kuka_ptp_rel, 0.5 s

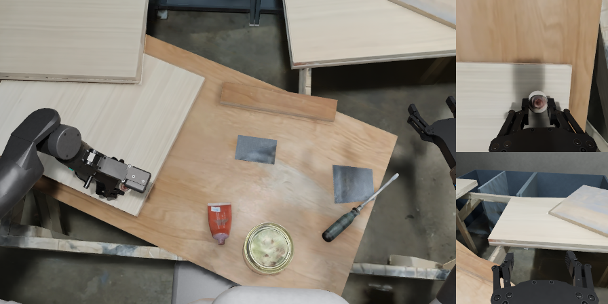R joints -6 18 30 -125 13 48 37, 470 -331 233, 94 25 -23, 26 -97 -1, 72. L joints -104 76 124 -103 -18 1 -68, 323 308 45, -10 -27 -96, -94 33 0, 25. Camera 105 56 1044, 30 1 -96, 4 -100 0

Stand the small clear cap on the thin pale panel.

L: PTP_REL {A1 -0.94, A2 -0.70, A3 2.72, A4 0.25, A5 0.34, A6 -0.61, A7 1.95}
L: GRIP(49.6)
